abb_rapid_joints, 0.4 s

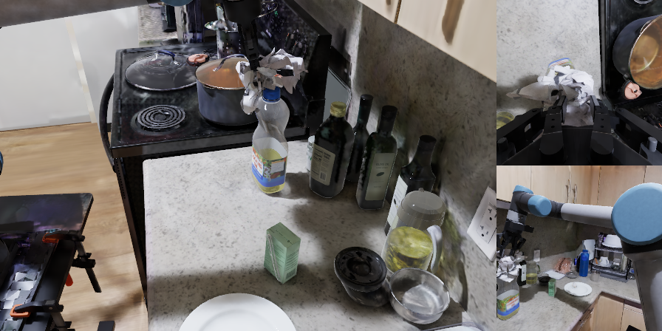R joints -177 -71 65 -96 -81 184, 668 205 348, 20 17 -97, -1 99 17, 34. Camera 578 -691 719, 7 80 -60, 100 -9 0
MoveAbsJ [-177.1,-71.3,64.8,-95.8,-81.2,184.0], vmax, fine, tool0;
g_MoveTo 33.7;

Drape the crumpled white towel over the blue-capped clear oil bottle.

MoveAbsJ [-176.7,-71.5,65.5,-96.3,-81.2,184.4], vmax, fine, tool0;
g_MoveTo 46.2;
